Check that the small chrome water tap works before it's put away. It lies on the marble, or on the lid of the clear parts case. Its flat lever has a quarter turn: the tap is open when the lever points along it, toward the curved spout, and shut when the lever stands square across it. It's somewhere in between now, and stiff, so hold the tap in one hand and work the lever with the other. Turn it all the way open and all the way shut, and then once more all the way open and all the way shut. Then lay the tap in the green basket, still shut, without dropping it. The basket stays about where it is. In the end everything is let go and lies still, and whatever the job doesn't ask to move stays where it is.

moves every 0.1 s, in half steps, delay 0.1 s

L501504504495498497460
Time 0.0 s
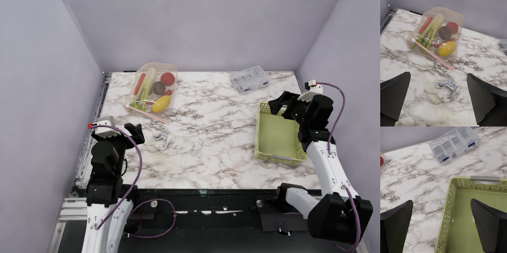C559 R589674381486528595595532504089 L440666348497514599596474507089

L503508506491496496460
L504516511484492491470
L507520515479488488500
L506518519472482481500
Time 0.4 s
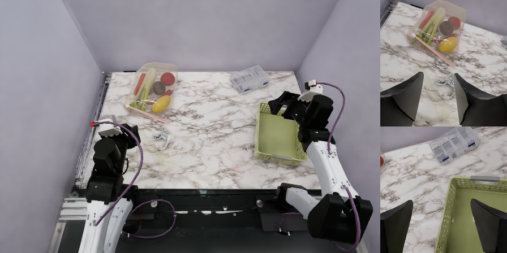C559 R589674381486528595595532504089 L441671350496523597596473510047

L504514522469476477500
L502510522469472473500
L504514522469472473500
L506518519466472472500
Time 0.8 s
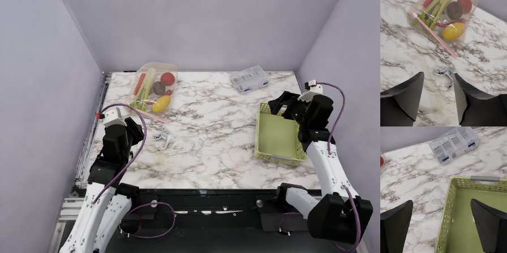C559 R589674381486528595595532504089 L442677355490543590591468525047

L508518521466472472500
L510518521466472472500
L510520521466472472500
L510520519466472472500
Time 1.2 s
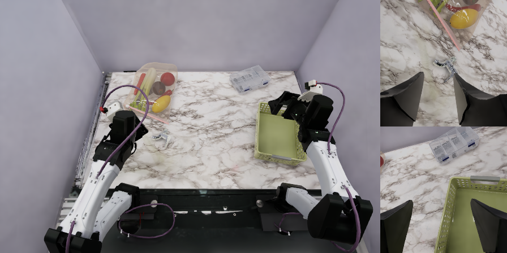C559 R589674381486528595595532504089 L444683359486563577583466543047

L512520518466474472500
L512518518466474472500
L513520518466474472500
L515522517464474470500
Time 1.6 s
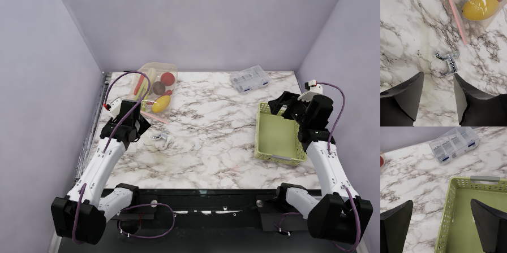C559 R589674381486528595595532504089 L445690363485579560573468560047

L515524517464476470500
L515526516462476470500
L517526515462476470500
L519526513460476471500
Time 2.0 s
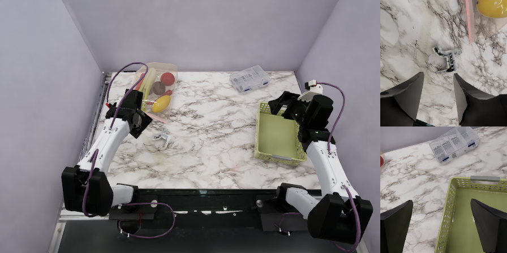C559 R589674381486528595595532504089 L447696367490591541562473574047

L518526511460476473500
L518526509460476473500
L517528505458476473500
L515526503460476473500
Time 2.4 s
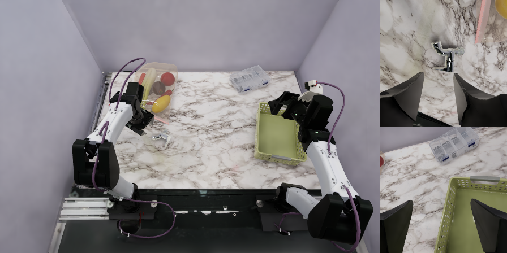C559 R589674381486528595595532504089 L448703371498598521550483585047

L512522500463478476500
L511514496470482479500
L511500494479486486500
L509496492483488487500
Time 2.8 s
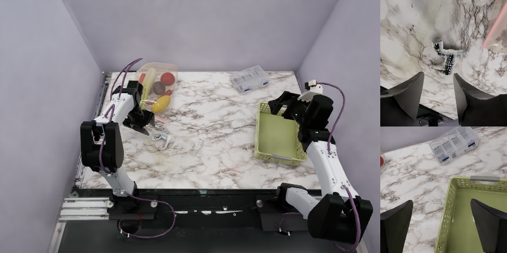C559 R589674381486528595595532504089 L449709373506600506541492591047

L507496493484490489500
L503500495482490489500
L503504495480490490500
L503504495480488490500
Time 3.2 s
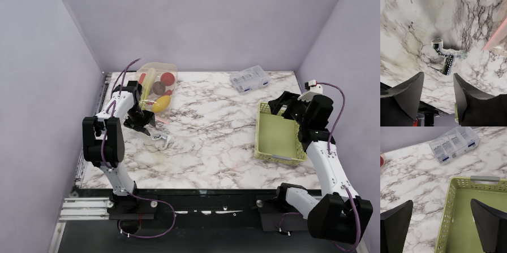C559 R589674381486528595595532504089 L450711373510599500538496592047

L503498493482490491500
L503492493488492492500
L502488491491494496500
L502484491493496497500
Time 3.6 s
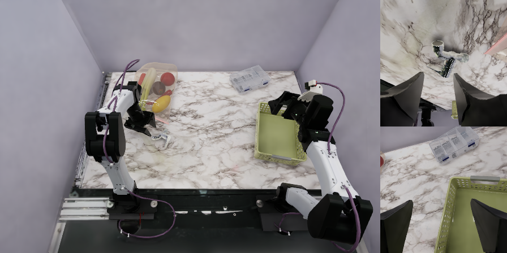C559 R589674381486528595595532504089 L450713373513599496535499593047

L501484492493496497500
L501486492493496497500
L501488494
L501494494
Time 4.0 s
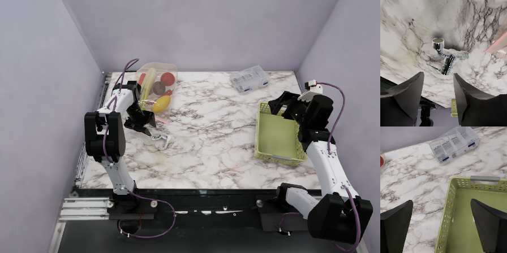C559 R589674381486528595595532504089 L450712373514599494534500594047

L501498494
hold
hold
hold
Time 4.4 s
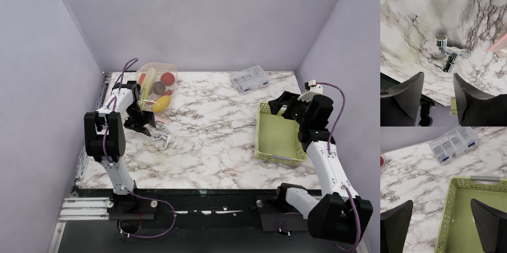C559 R589674381486528595595532504089 L450711372515599493534502594047

hold
L501510504
L501518504
L501536504502502500500
L503552504
L502566500
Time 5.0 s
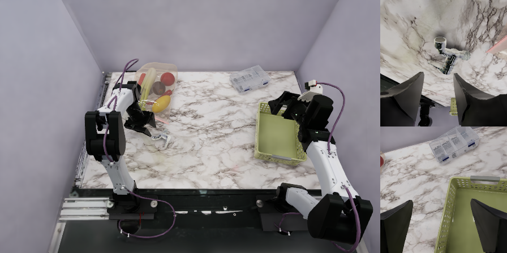C559 R589674381486528595595532504089 L450714372515599493534502594047

L502568498502504500500
L502552502
L503544504504504501500
L503538504504504501500
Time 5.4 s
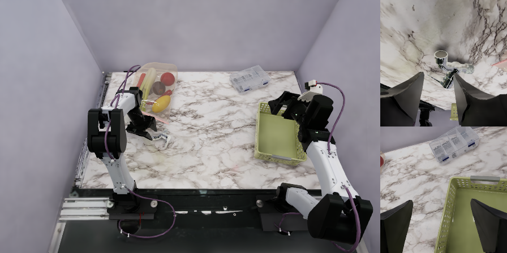C559 R589674381486528595595532504089 L450721372515599492534503594047

L502540500
L501534496
L503530493
L503528493
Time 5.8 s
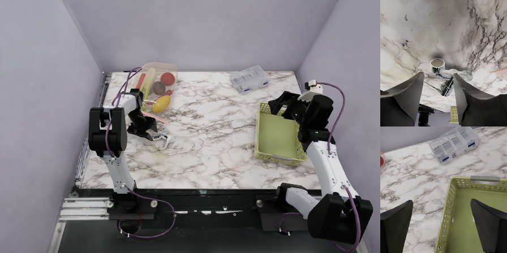C559 R589674381486528595595532504089 L450725373515599493534502594047

L502530491
L502534491
L502534491
L503526493
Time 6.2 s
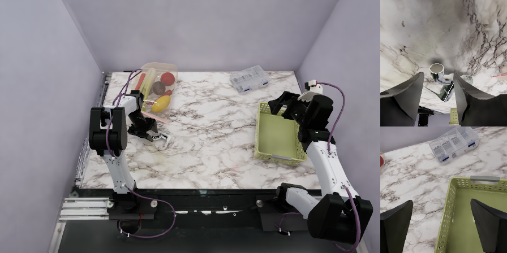C559 R589674381486528595595532504089 L450728373515599493534502594047

L503520493
L502514491
L502514491
L502514489
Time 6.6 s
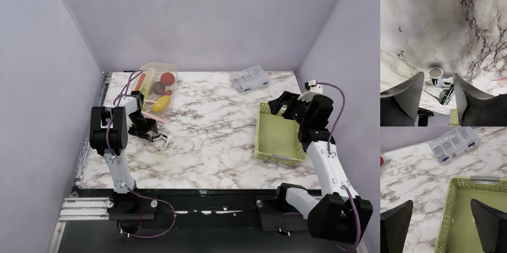C559 R589674381486528595595532504089 L450729374515599493534501594047

L502514489
L500510490
L499506496
hold
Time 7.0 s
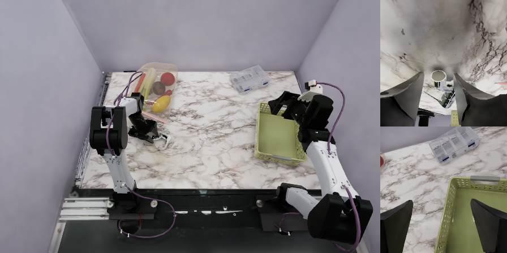C559 R589674381486528595595532504089 L450730372515599493534502594047

hold
hold
hold
hold
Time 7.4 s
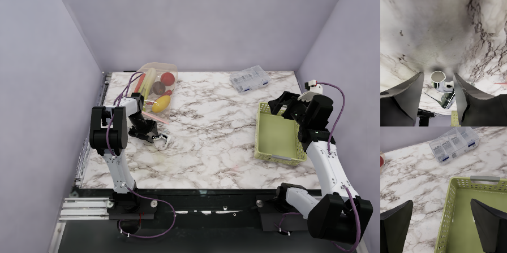C559 R589674381486528595595532504089 L450730372515599493534501594047

L502500498500500500460
L502498498500500500460
L502498498500500500466
L500498500500500500480
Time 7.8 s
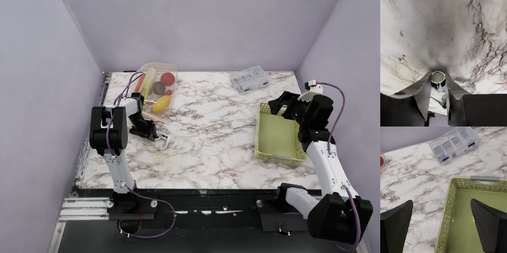C559 R589674381486528595595532504089 L450730372515599493534501594022

L500498500500500500480
L500498498500500500480
R492500499500496500467 L502484500
R484498499498490498467 L504468499
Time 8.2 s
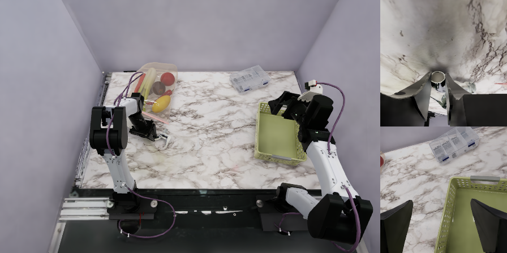C559 R589674381486528595595532504079 L450730372515599493534501594022

R469498496497482496477 L508448499509502502490
R452496495495472497500 L512426500517504505490
R432490494495460495500 L519412505534506506490
R419484493495452495500 L524406508546506506490
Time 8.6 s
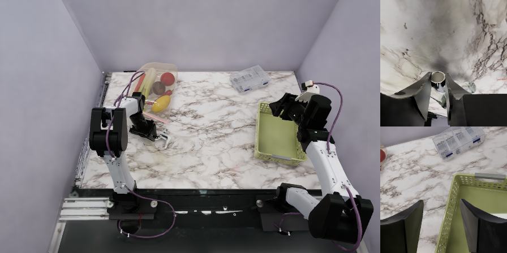C559 R585677380479532592594532511056 L451725371511599497538499593022

R411476492497446492500 L528414509552506505490
R409474490497444492500 L530420519556506506490
R408478488497444492500 L534426528560506505490
R408482486495444493500 L535424534562506505490
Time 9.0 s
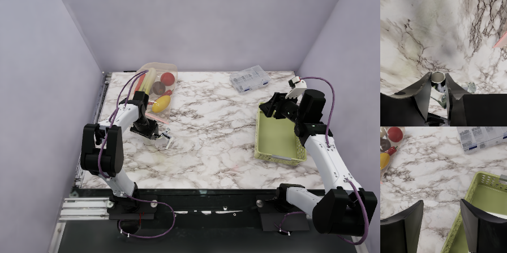C559 R572675380458536584590530532056 L455716367506598516545483588022

R409484482495444493500 L537422538564504504490
R409482482495442495500 L539420544568504504490
R411482480495442495500 L541418545569504501490
R411484480495442495500 L541416547569502501490
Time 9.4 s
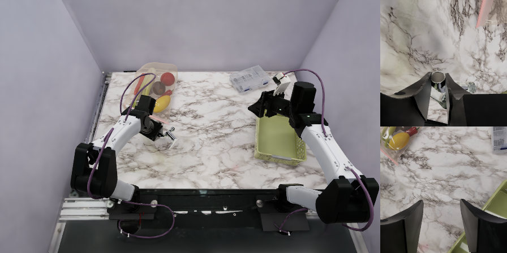C559 R560675379440541569580530552056 L461709366504592538553466578022

R410486478495442495500 L544412549571502501490
R410486476495442495500 L546408552573502501490
R412486476493444495500 L548406552575502498490
R414486473493444497500 L548402552575500496490
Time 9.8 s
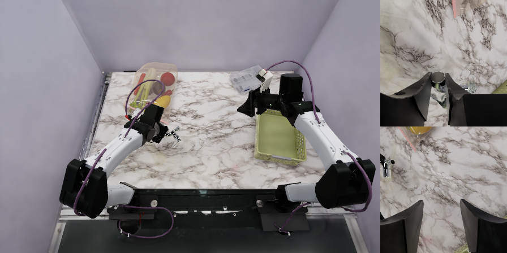C559 R547674378426546550565529570056 L468704365503581558562453563022

R416488473493444497500 L549396554577500496490
R417490471491442498500 L551392554579500496490
R417492469491442498500 L552386551580500493490
R417492467491442498500 L554382549582502493490
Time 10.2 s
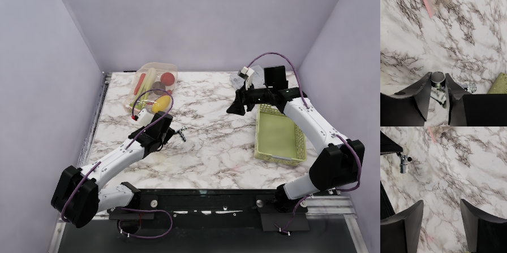C559 R535674377418550528547530583056 L475700365504566575569443546022

R418496462489442498500 L554376549582502491490
R424494461489444498500 L551374547581500487490
R446494463490456500500 L539378546568496483490
R459496463490462502500 L534382542563494480490
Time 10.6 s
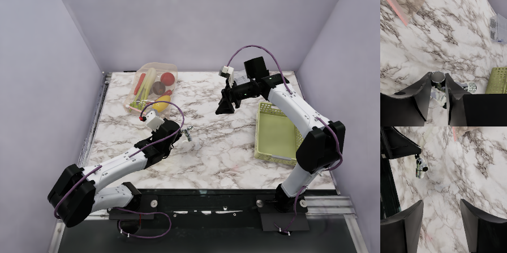C559 R523675376416553506527532591056 L482695366508546588575439525022

R467494463490468502500 L531386537557494479490
R464490468491468504500 L532398531553496480490
R462490470491470504500 L529406527547498481490
R470492469491474504500 L525410526541496480490
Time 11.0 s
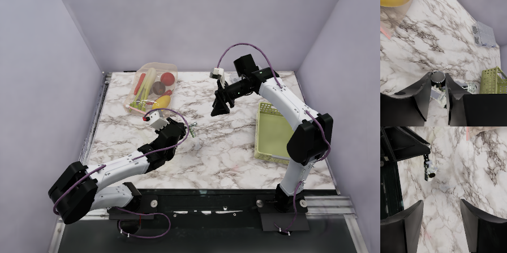C559 R518676375417555495516533593056 L486691367510532594577437513022

R476492470491478504500 L521410525539496479490
R478490469491480506500 L520410521536496477490
R477488474493480505500 L520416519536496477490
R475490474493480505500 L521418516534498477490
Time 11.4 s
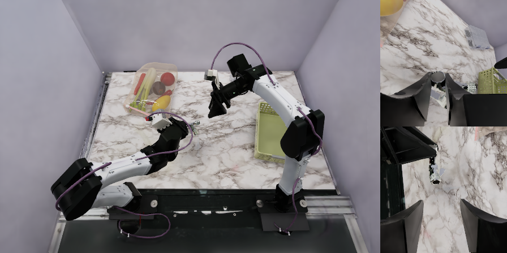C559 R516678373418556488510535593056 L488688368511524596578438507022

R479490475493484505500 L517422517530498476490
R485488476491488506500 L513422516528496475490
R492486477491490508500 L509424515524496475490
R492482481493492507500 L509430515522496476490
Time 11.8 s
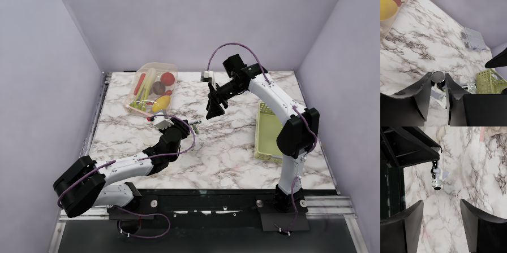C559 R514678373419557485507535593056 L489687369512520597578438503022

R493482483493492507500 L508436513520496476490
R493482483493492507500 L508436513520496476490
R493486485495494507500 L508438511518496476490
R495492487495496505500 L508446509516498479490
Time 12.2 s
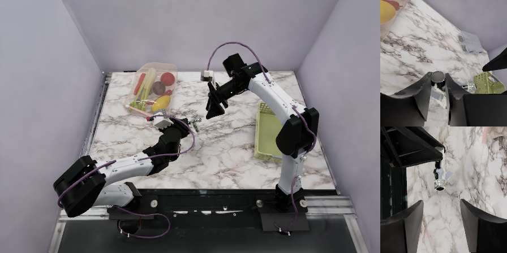C559 R514677372418554482504536593056 L489684369511516598576435502022

R496498491 L507454507513500483490
R499500494 L507462507510500486490
L507472505506500491490
L505478503505500493490
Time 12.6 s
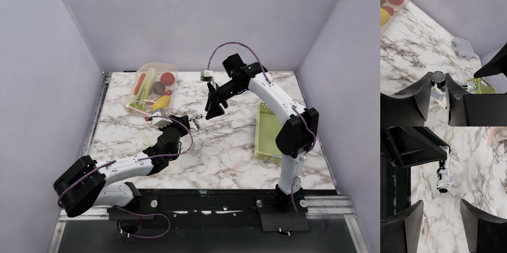C559 R513676371417553480502538592056 L489681370511512599573432500022

L505484503503500495490
L504488501
L504492501
hold
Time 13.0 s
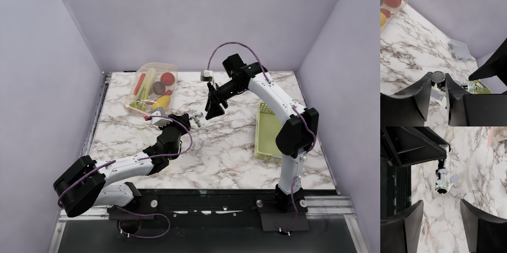C559 R513676371417553480502538592056 L490679370511510599572430499022

hold
L500504498
L500506498
L500506498
L498506498
L498506498
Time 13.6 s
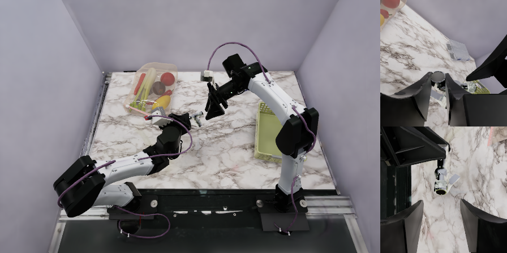C559 R513676370417553480502539592056 L490678370511509599571430498022

L498506500
L498506500
L498506500
L498506500
L498504500
L498504500
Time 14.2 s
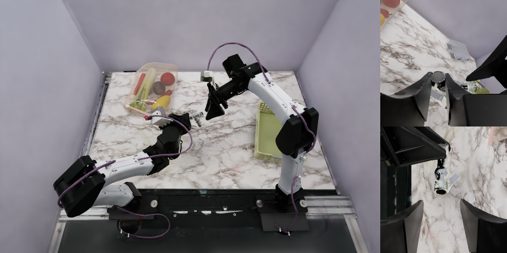C559 R513676370417553480502539592056 L490678370511510599571430499022

hold
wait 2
R479506498502502500490
R457514496504504499490
R437522491506504499493
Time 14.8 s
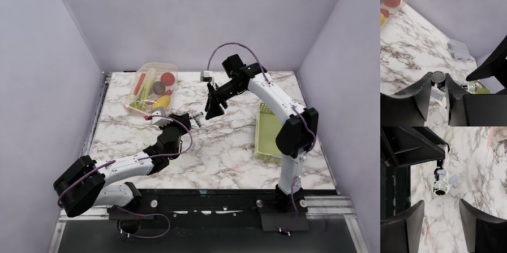C559 R511678370418553480502538592047 L490678370511510599571430499022

R429518493508506499500
R441508501508508501500
R454502506507510503500
R474496511505508503500
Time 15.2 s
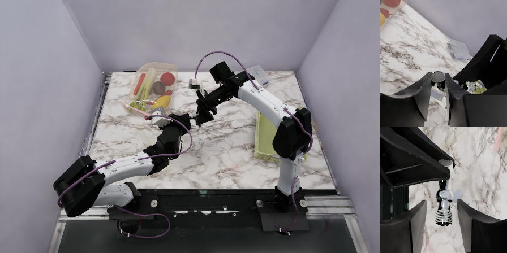C559 R502683367418554481502537593046 L490678370511510599571430499022

R488494510504508501500
R494488509504506501500
R495488507
R496490503
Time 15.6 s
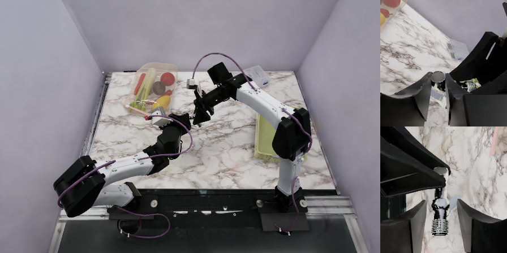C559 R500683369418554483504536593046 L490678370511510599571430499022

R498490500502502502488
R498490500502502502488
R500490500502500502491
R500490498
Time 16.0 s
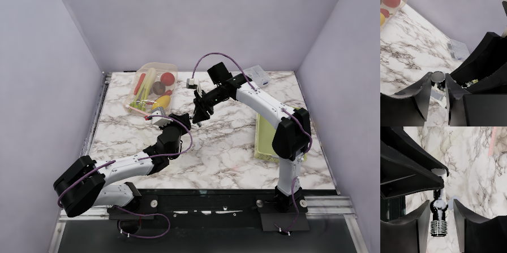C559 R500683369418555484505536593035 L490678370511510599571430499022

R500490498
R500490498
R500492498500500502466
R500496500500500500466
R500498500500500500477
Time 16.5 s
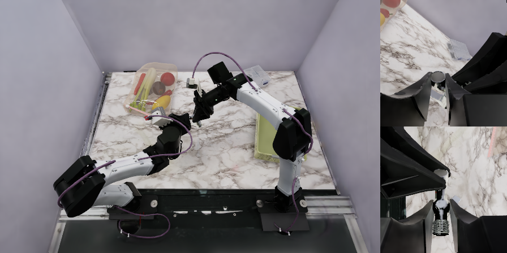C559 R500682369417554484505535594024 L490678370511510599571430499022

R500498500500500500477
R500498500500500500477
L500502498500500500516
L500502498500500500516
L500502498500500500515
L498510498
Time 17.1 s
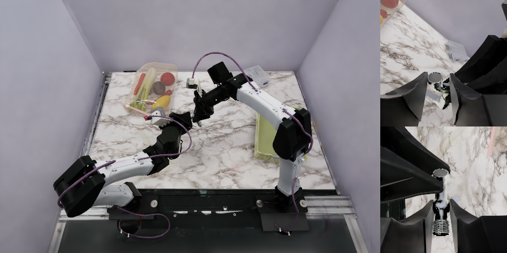C559 R500683369418555485506534594024 L490677370511507599569428498036

R498496498 L498516498495500507500
R498496498 L498516498495500507500
R498496498 L498516498495500507500
R498496498 L495516487495500507500
R498496498 L495514474495500507500
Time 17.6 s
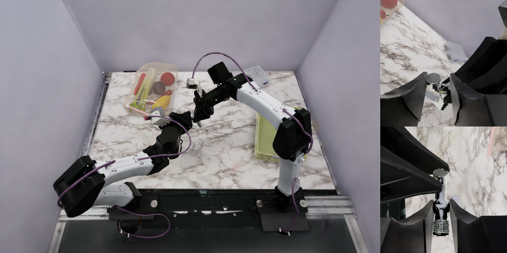C559 R500683369418555485506535594024 L490677370511508599570428498036

R497496496505498503490 L493508452
R495496493509496504490 L494500436
R494498487520494507490 L493502449494502501520
R491498483528490509490 L490508469488504500520
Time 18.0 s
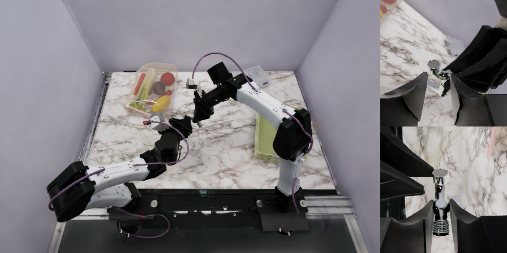C559 R500684368418555484505534594024 L491676361515508599569428495042

R488496482543488510490 L487516484475508498514
R484492489555486514490 L492520481467518496500
R482494493564486515490 L492512481462524493500
R481496497566488514490 L496502480461528489500
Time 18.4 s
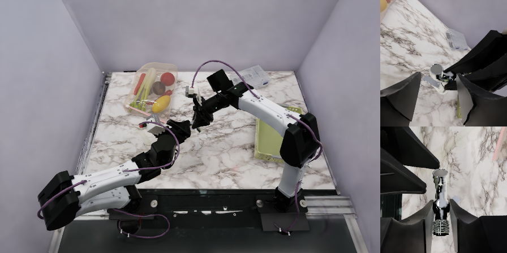C559 R499685361417554486497521598024 L487678359520518596567426500056

R480496504570488516490 L498504480459532489500
R479496506570488516490 L500512478457534490500
R479494508572488517490 L500510478455536488500
R477490510572490517490 L502506475457538486500
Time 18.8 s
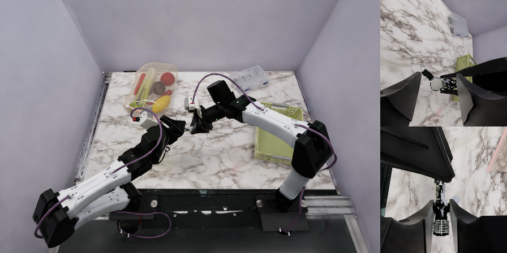C559 R497686355415552491488496599024 L483679358532534589563423507056

R477490510573490519490 L502498477458538483500
R476486511573490519490 L504494475460540483500
R476484513575490519490 L504490477460542481500
R476482513575490519490 L507490480460542481500
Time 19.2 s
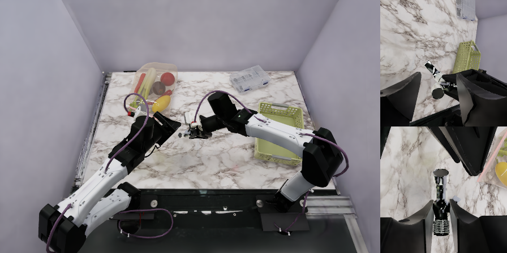C559 R496689351413549496480471594024 L479680358544547576558420516056

R476480513575492521490 L507492482462544483500
R476476511575492521490 L507492482464544482500
R476474511575492523490 L505490485466544482500
R476470511575492523490 L504488487468544481500
